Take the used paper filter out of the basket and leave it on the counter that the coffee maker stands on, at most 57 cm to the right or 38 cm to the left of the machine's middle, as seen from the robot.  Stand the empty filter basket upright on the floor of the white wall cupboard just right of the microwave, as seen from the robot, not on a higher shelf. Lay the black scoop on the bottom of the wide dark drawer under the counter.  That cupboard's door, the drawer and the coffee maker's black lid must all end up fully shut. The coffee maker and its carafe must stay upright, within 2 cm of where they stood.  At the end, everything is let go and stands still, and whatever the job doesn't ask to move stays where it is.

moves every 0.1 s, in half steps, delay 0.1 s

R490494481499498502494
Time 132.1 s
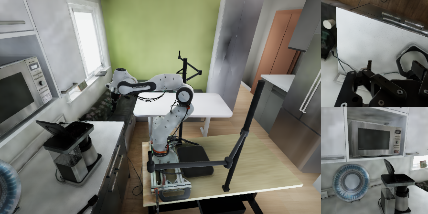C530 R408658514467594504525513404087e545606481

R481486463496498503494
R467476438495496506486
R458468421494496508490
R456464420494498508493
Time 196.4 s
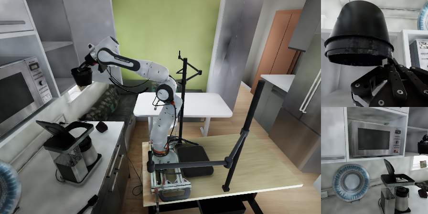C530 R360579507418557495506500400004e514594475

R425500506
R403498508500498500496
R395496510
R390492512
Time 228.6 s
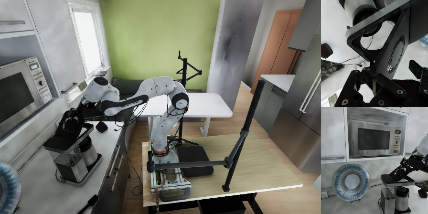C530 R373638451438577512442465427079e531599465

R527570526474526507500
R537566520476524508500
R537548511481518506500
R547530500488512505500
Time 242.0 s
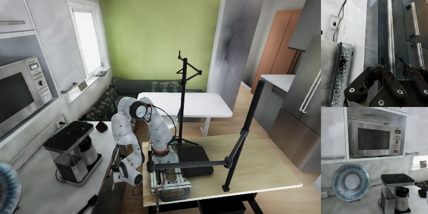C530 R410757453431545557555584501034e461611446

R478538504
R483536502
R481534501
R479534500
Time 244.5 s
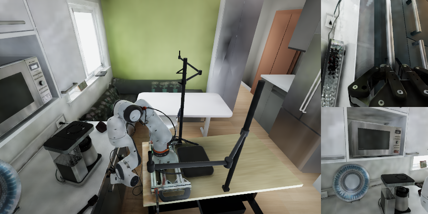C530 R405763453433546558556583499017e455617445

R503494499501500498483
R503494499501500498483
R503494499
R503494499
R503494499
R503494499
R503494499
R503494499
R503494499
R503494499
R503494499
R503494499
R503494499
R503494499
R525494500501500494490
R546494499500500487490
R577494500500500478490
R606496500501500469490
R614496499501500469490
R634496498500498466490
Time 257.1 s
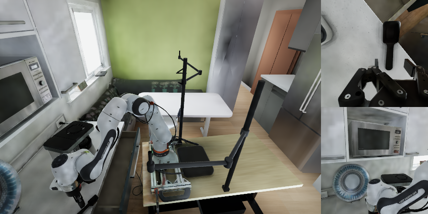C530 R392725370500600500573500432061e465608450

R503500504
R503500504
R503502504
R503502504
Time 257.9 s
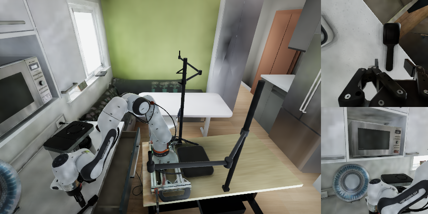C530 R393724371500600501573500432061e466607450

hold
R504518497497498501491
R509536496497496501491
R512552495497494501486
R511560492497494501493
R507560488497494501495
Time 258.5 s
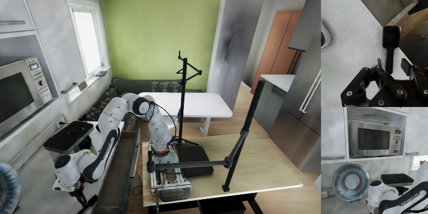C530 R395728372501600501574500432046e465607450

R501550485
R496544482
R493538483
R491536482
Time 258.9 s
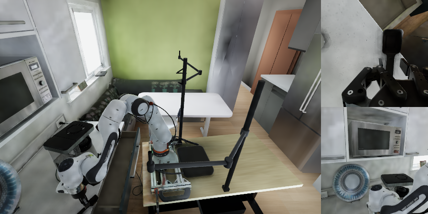C530 R396734372501600501575500434044e464609449

R491530484
R491530484
R491530484
R490532485
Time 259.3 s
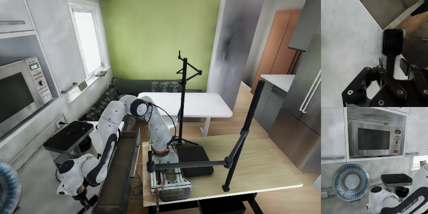C530 R396736372501600501575500434044e463610449

R491534486
R491528486
R491524486
R490518485
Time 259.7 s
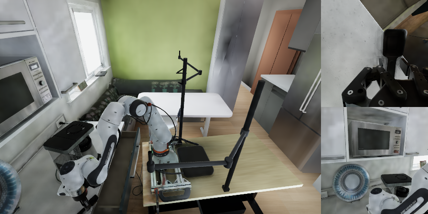C530 R396739372501600501575500434044e462610448

R490514485
R490514485498500504460
R490514485498500504460
R493514487499500502460
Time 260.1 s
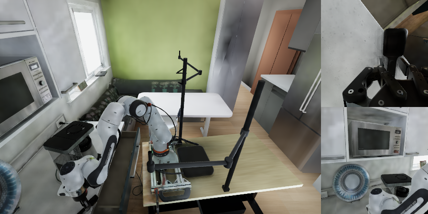C530 R396739372501600501575500434036e461611448

R494510490497500501469
R493506492498500499478
R494504495500500500481
R496504495500500500481
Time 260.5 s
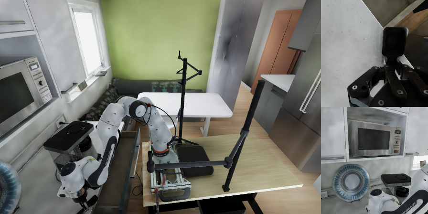C530 R396740371500600500575500434019e461611447

R497504496500500500481
R498504499
R500504500
R500504500
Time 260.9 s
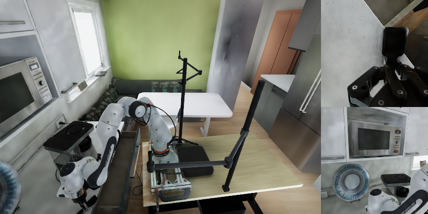C530 R395740370500600500575500434019e461611447

R502504501
R502504501
R502504501
R502504501
R502504501
R502504501
R502504501
R502504501
R502504501
R506480505
R512456511
R530430538501496498490
R545404564501490498490
R572418583499488497490
R590440595499486497490
R604470598497486496490
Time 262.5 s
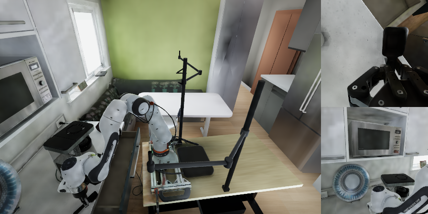C530 R397733374499600499577501436019e466607450

R586482577497490496490
R584500564495492497490
R583510557494496499490
R589520554491496500490
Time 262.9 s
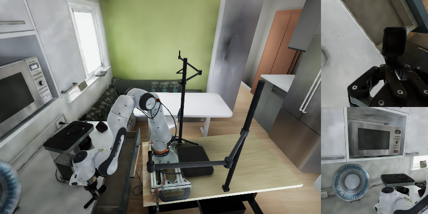C530 R408734383501600500579499439019e475601455

R577514547493496501490
R574514553493496501490
R571516558493496501490
R576522562493498501490
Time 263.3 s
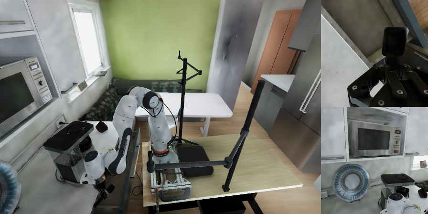C530 R419740388502600497580496440019e479600456

R561514555495498502490
R537518567498496504490
R514522577502494505490
R500530590504494505490
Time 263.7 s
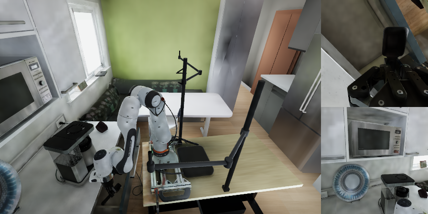C530 R426746394503600496580495440019e481599457

R495522579504494505490
R487536572504494505490
R480548564504492505490
R476562562505494503490
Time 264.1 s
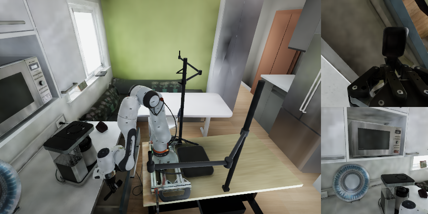C530 R425751404501600498581498441019e479599458

R481578549
R488586532
R493584517
R498558504
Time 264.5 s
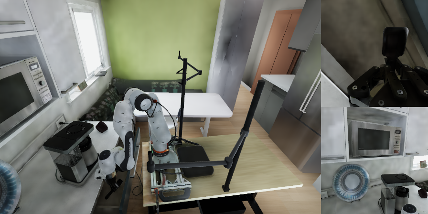C530 R423762412500600500582500443019e469604456

R495548497
R494538495
R491532495
R492528498
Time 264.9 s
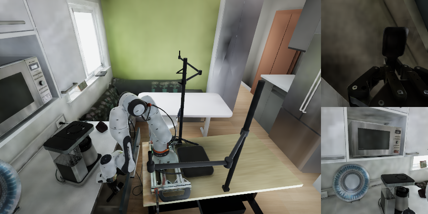C530 R423772412501600500582499443019e461609452

R494524499
R493512501
R494508499
R494506499
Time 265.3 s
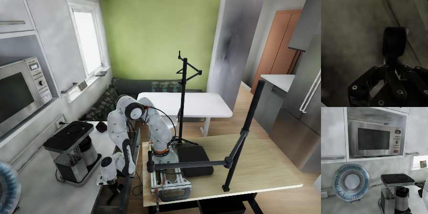C530 R423776412501600500582499443019e458613449

R494508499
R494510499
R494510499
R493504501
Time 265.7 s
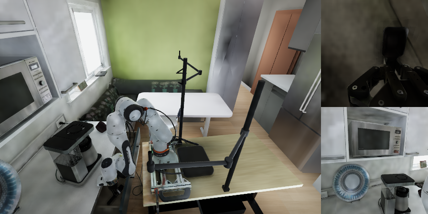C530 R423779412501600501582499443019e457614447

R493498501
R493494501
R495494502
R496494500
R496494500
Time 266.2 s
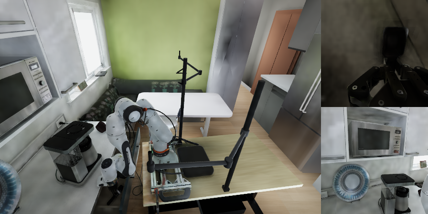C530 R423780412501600500582500443019e456615446

R497494501
R498494499
R500494500
R500496500
R500496500
R502496501
R502496501
R502496501
R502496501
R502496501
R502496501
R502496501
R502496501
R504498502
R503498504
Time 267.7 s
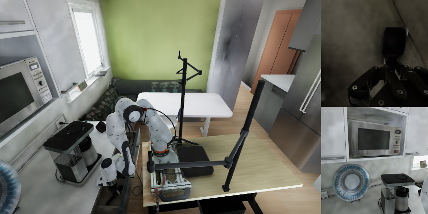C530 R422779412500600500582500443019e456615446

R503500504
R504500502
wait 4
R500500500500498500514
R500500500500498500510
R500500500500498500510
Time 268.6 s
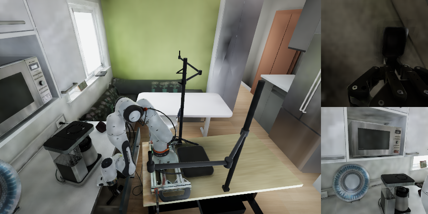C530 R422779412500600500582500443023e457615447

hold
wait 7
R504478502
R506454501
R511412501503500504500
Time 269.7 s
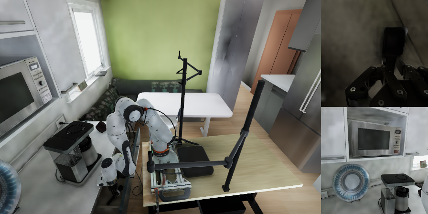C530 R423778411500600500582500443029e458613447

R514378507504502505500
R518350509508502506500
R523334512510502507500
R546362504515502510495
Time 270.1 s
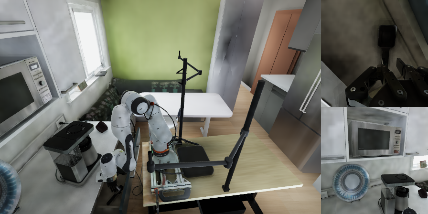C530 R423764410497600501582503443029e468605454

R566396494521502511495
R579432487524504510500
R586468478527506510495
R586492471528506510495
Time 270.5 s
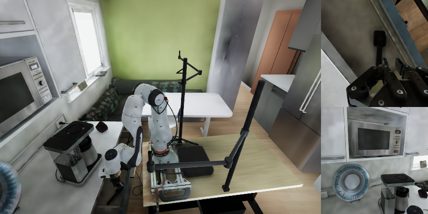C530 R432748409492599510582513445023e487597460

R587506464528506510500
R561510469520506508500
R558514463521506511495
R558522458523506512495
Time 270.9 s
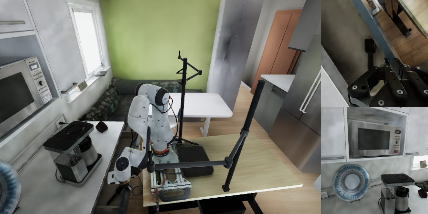C530 R444747406486596523581525447018e492596458

R571528451527506514500
R560554459515506524500
R541570470505506530500
R522568484500506525500
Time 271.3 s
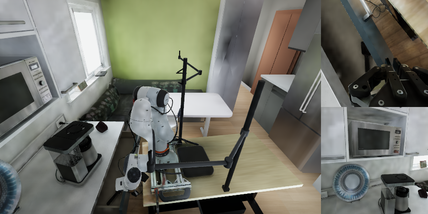C530 R453750402475591532577539449014e490598453

R510568494498506521500
R502560496494504520500
R498556495492504519500
R504550493493504517500
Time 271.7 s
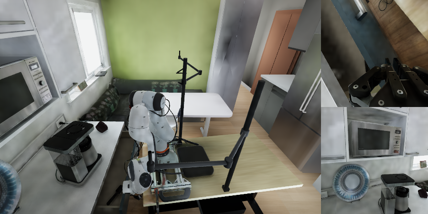C530 R454758403463588531571548449014e485601447

R506544492493504512500
R509538491494504511500
R506534492495502509500
R504534493497502510500
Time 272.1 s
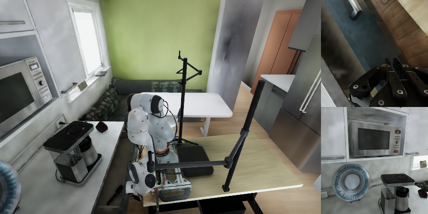C530 R454762404456586528567552447014e482603443

R502534496497502510500
R502534496497504510500
R503528495499504506500
R504522493
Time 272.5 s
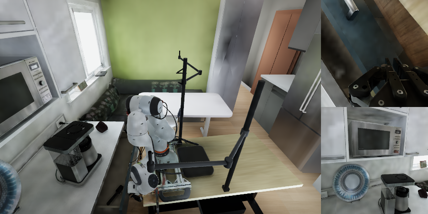C530 R454765404452584526565553446014e481605440

R503518490
R501516489
R501516489
R502514492
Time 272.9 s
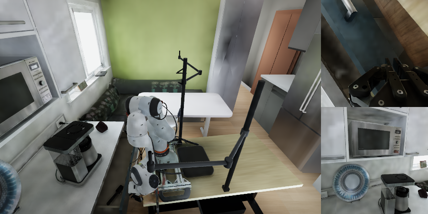C530 R454766404452584526564554446014e481605439

R501512494
R501508498
hold
hold
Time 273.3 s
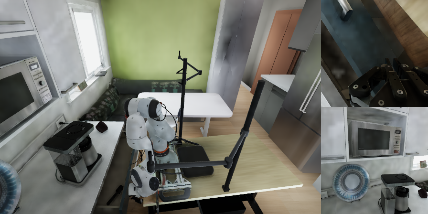C530 R454768403452583527564554445014e480607437

R500496500
R500494500
R500494500
R500494500
R500494500
R500496500
R500496500
R500496500
R500496500
R500496500
R501496503
hold
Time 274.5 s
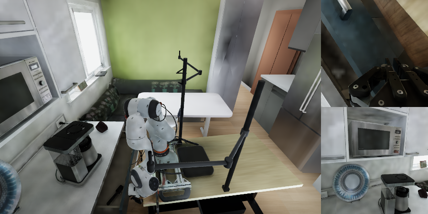C530 R454768403452583527564554445014e479607437

R503498504
R503500504
R503500504
hold
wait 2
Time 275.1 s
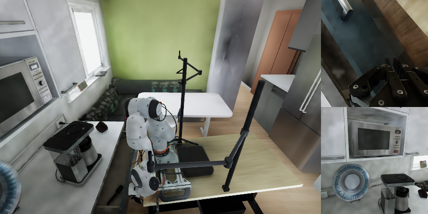C530 R454767404451583527564554445014e480607437

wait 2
R488500501
R478500500
R466500500
R455502499
R444502500501498503500
R437504496500498504500
R419506496501498512500
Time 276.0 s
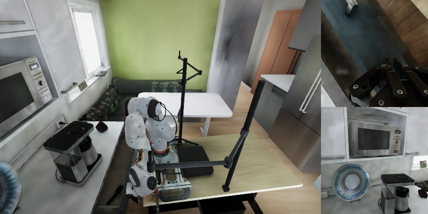C530 R450766404450583526563555445014e479607438

R396506495500500518500
R376506496500502525500
R362506495501504528500
R364506496503504529500
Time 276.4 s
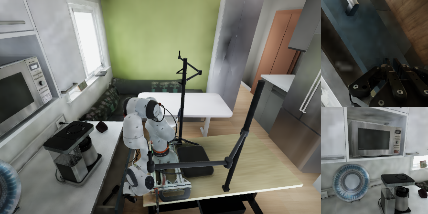C530 R441766404445580525560559446014e477608437

R365508494501504528500
R367510495500504530500
R376514496501504528500
R378516497502504526500
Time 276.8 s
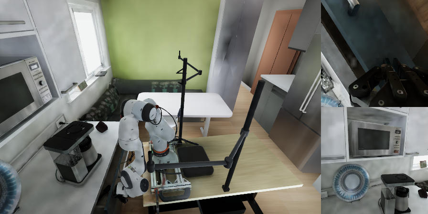C530 R425765404435572525552566446014e473611435

R382518497501504523500
R400518497501504519500
R409518497500502513500
R420518497500502509500
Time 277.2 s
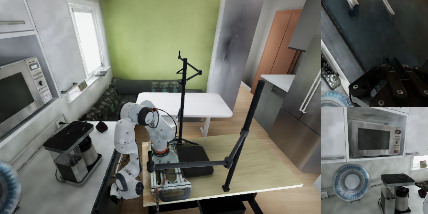C530 R411765404428565526545571446014e469614433

R434518497499502506500
R440518498
R446518499
R451520499
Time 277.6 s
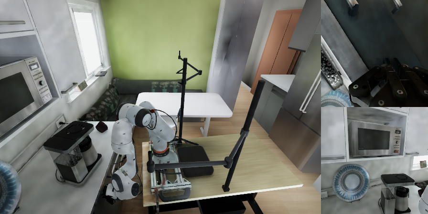C530 R404765404427563526542572445014e467616433

R458520498
R460520499
R460520499
R455520499
